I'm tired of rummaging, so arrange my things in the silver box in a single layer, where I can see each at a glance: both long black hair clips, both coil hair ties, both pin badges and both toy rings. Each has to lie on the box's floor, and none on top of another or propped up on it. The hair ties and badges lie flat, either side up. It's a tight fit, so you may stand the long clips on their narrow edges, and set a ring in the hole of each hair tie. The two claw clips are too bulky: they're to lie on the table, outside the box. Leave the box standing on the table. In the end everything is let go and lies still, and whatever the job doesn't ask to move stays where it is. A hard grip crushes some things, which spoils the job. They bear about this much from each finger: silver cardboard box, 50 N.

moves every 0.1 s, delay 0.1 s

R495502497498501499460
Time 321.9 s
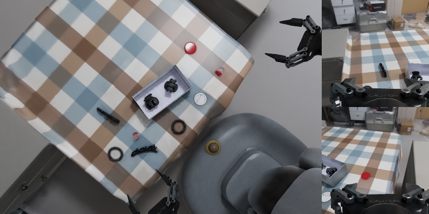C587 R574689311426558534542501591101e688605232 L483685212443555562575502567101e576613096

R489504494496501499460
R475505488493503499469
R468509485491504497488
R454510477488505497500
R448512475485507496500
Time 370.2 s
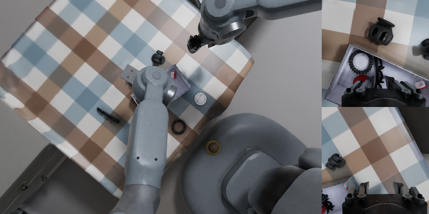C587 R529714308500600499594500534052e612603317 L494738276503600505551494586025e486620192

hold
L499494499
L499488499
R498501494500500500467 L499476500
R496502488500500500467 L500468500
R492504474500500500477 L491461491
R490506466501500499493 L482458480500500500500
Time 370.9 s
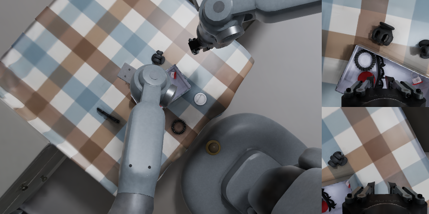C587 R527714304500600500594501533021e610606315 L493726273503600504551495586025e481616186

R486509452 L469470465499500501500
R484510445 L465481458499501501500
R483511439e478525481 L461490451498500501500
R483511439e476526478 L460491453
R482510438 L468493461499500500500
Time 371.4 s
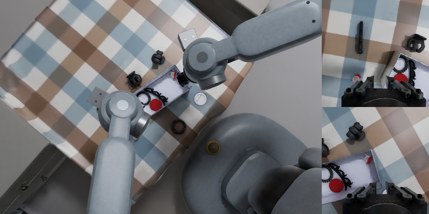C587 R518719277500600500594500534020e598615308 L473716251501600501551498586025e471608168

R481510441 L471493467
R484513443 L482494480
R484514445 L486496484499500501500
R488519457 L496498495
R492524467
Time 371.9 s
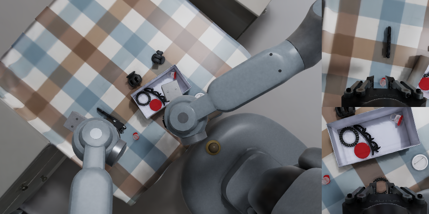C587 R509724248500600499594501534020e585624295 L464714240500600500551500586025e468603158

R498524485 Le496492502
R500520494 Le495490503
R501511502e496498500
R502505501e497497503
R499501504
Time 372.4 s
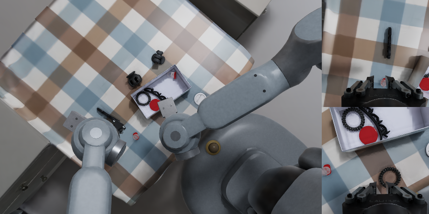C587 R508732243501600499594500534020e581627289 L464714240500600500551501586025e467602158

R499500503
R499500502
R499500502
hold
hold
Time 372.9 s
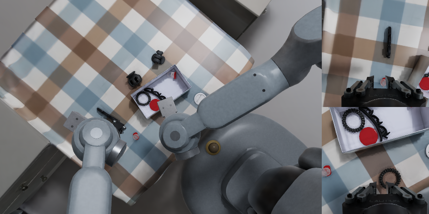C587 R508731243501600500594500534020e580627289 L464714240500600500551501586025e467601158

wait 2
R499505501
R499509501
R501513501
R503516499
R503515499
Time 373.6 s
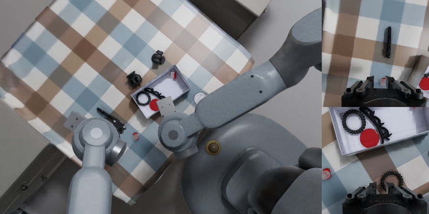C587 R507736244500600500594500534020e580628288 L464714240500600500551501586025e467601158

R503511499
R502507499
R502504498
R502502498499500500480
R502502498499500500480
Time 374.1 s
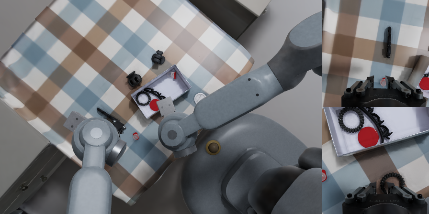C587 R507739244500600500594500534012e580629287 L464714240500600500551501586025e467601158

R503501499499500500489
R502501499499500500492
R502501499500500500492
R501501499500500500492
hold
R501494499
R501487499
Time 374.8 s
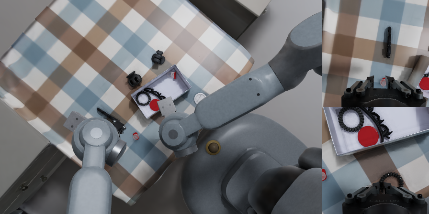C587 R508738244500600500594500534009e580628288 L464714240500600500551501586025e467601158

R498470502
R494457505
R490454525
R492457542
R492471561
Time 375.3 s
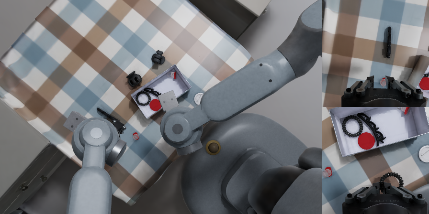C587 R509722252501600499594499534009e583623296 L464714240500600500551501586025e467601158

R491482564
R494491559
R494495553
R495501534e501488509
R495506523e497493505
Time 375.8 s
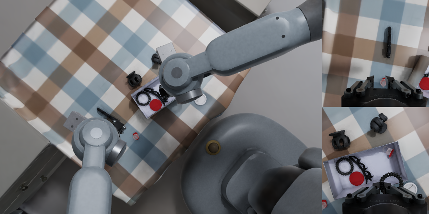C587 R507718277500600499594500534009e589615305 L464714240500600500551501586025e467601158

R497504510
R498500505
R497497501
R497497501
R497497501
R497498501
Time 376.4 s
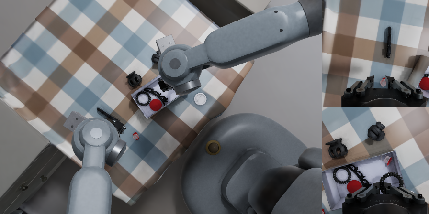C587 R507720279500600499594500534009e588614306 L464714240500600500551500586025e467601158

R498499500
hold
hold
hold
R500505501
R500510501
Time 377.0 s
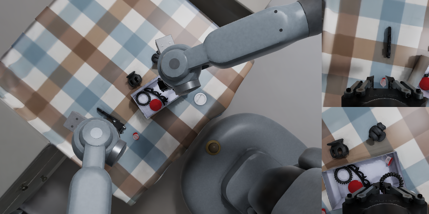C587 R506720280499600500594501534009e588614306 L464714240500600500551500586025e467601158

R501518500
R503523499
R504527499
R504528500
R504526499
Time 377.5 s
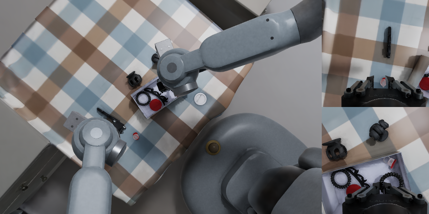C587 R506730279499600500594501534009e586617303 L464714240500600500551500586025e467601158

R504523500
R503517500
R503512500
R504507500
R505505500
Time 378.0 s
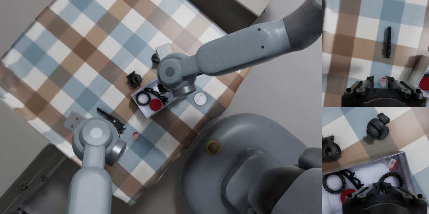C587 R506737279499600500594501534009e585620300 L464714240500600500551500586025e467601158

R505504500
R504503500
R503502500500500500514
R502502500500500500511
R502501500500500500508
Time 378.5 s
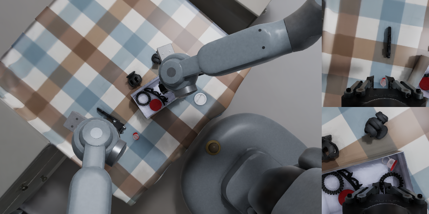C587 R507738280500600500594501534017e585620300 L464714240500600500551500586025e467601158

hold
hold
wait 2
R500494500
R500488500
R498476500
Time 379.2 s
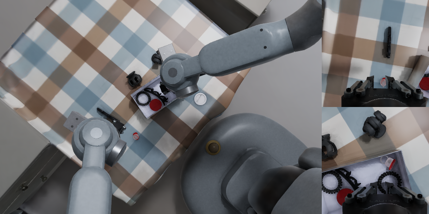C587 R508737279500600500594500534018e587619301 L464714240500600500551500586025e467601158

R496465501
R499454499
R504449496501499501500
R523467485503499502536
R540487476505499504536e536503506
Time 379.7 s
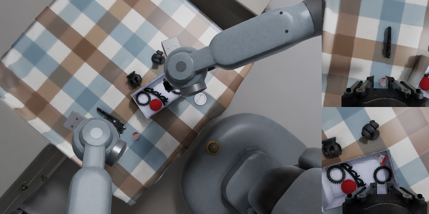C587 R512717279498600503594500533028e594615307 L464714240500600500551500586025e467601158

R553509471505499502525e538510500
R550519470504499501508
R533526482503499501500
R521531491502499501500
R509525500503501500500
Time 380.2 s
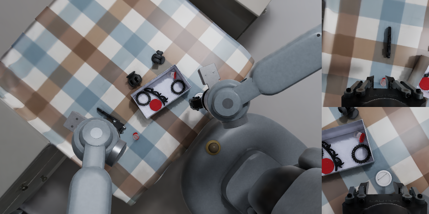C587 R531727270494599511594501534053e606618307 L464714240500600500551500586025e467601158

R505519501
R499508501
R500503502
hold
hold
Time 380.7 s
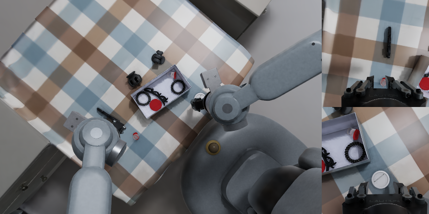C587 R533732270496599513594500533053e606620305 L464714240500600500551500586025e467601158

R500504501
R499508502
R500513503
R500516503
R501514502
R500510501
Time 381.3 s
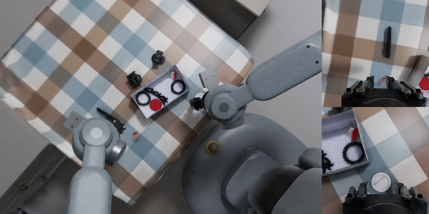C587 R533737271496599513594500533053e605621304 L464714240500600500551500586025e467601158

R499505501
R500503501
R500502500500499500460
R500501500500499500460
R500500500500500501460
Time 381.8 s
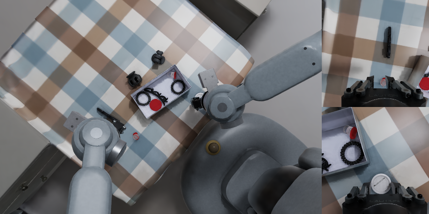C587 R532739271496599513594500534042e605622303 L464714240500600500551500586025e467601158

R500500500500500501460
R501501500500500500460
R501501500500500500460
hold
R500495500
R500489500
R499475500
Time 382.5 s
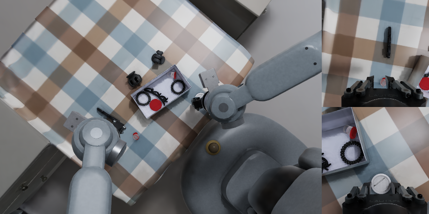C587 R533738271496599513594500534042e605621304 L464714240500600500551500586025e467601158

R496464501
R489452502
R485445503500501501490
R464458512500504502490
R447477519500506503490
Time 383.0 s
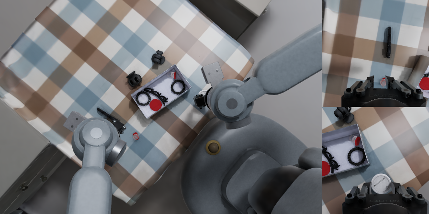C587 R529718272497599513595499532042e603616308 L464714240500600500551500586025e467601158

R442495526501506502490
R445504527501506501490
R453506524501506500490
R461505521501506500490
R472503516501504501490
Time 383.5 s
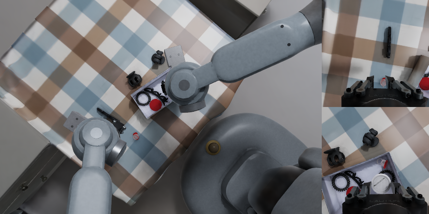C587 R505719282497599513597499523042e589616304 L464714240500600500551500586025e467601158

R480501512
R489499506
R493497503
R496497502
R496497501
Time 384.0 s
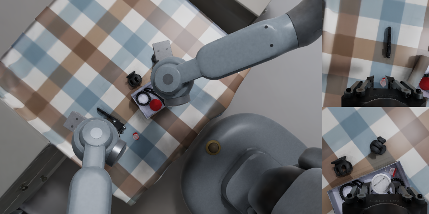C587 R501720284497599514598500522042e584617302 L464714240500600500551500586025e467601158

R496497501
R496497501
R497497501
R498498500
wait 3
R500505500
R499510499
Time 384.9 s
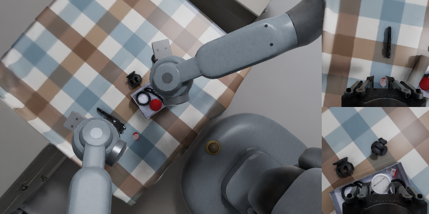C587 R499720285496599514598501522042e584617302 L464714240500600500551500586025e467601158

R501518500
R503523500
R505528501
R504530502
R505527502
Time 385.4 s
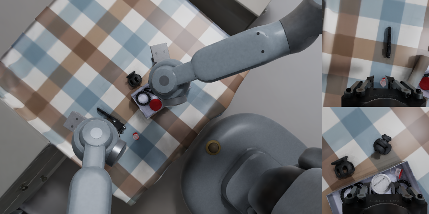C587 R498730284496599514598501522042e582620299 L464714240500600500551500586025e467601158

R505523502
R504517501
R505514500
R506509502
R507506503
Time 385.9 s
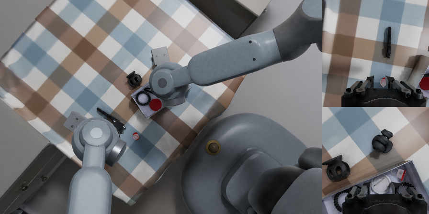C587 R499737285496599514598501521042e581622296 L464714240500600500551500586025e467601158

R507504505
R508504505500501499490
R507503503
R505502500
R503502500500500500514
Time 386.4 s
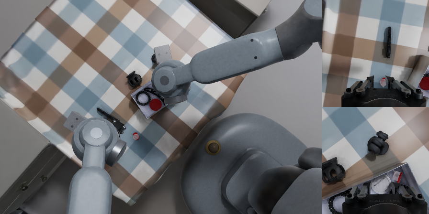C587 R501737287497599514598500521042e582622296 L464714240500600500551500586025e467601158

R503502499500500500511
R503502500500500500508
R503502500
R502502501
hold
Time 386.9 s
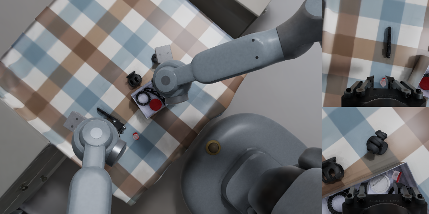C587 R501738286496599514598501521051e583622296 L464714240500600500551500586025e467601158

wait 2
R501496499 L503504499500500500509
R501491499 L506508499500500500509
R499486498 L514517497500500499507
R497483498 L521523496
R497476497 L522526494
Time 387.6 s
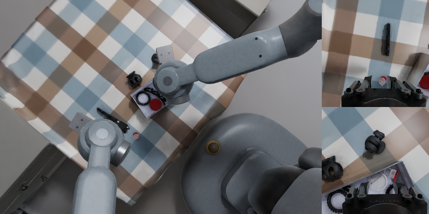C587 R502734286497599514598500521051e585620299 L469720239500600500550500586034e468604159

R498469496 L521525495
R504459504498500500500 L516518497
R511454512497500500500 L511513497
R521466532496500501500 L504507499
R529480541495499501500 L501503499e498497504
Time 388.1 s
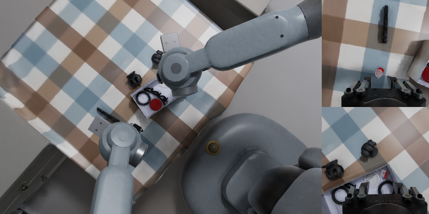C587 R508717290498600510598500521051e593614307 L476728238501600500551500586034e470608159

R535491549495501499500 Le497495504
R532493546495501499500
R526495541496500500500
R523497536497500500500e524494505
R515497524e516499501
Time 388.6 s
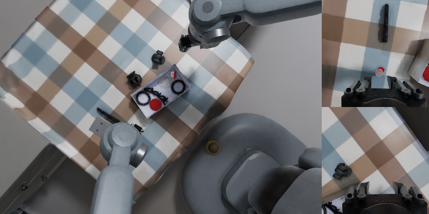C587 R524714312499600502598500522051e608607315 L476728238500600500551500586034e470607160

R511499516498501500500
R505499506
R501499504
hold
R498499500
